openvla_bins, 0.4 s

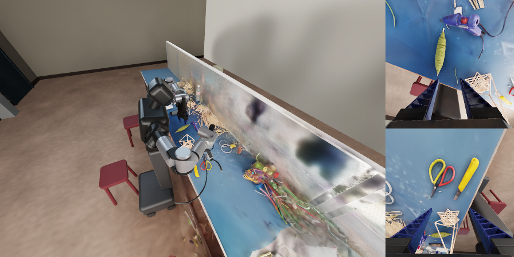R 55 203 1053, -9 63 77, -84 37 -40, 95. L -98 -56 1327, 2 73 68, 80 39 -45, 55. Camera 993, 0 -73 -68

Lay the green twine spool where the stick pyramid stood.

128 128 128 128 128 128 236 121 135 173 128 156 155 141
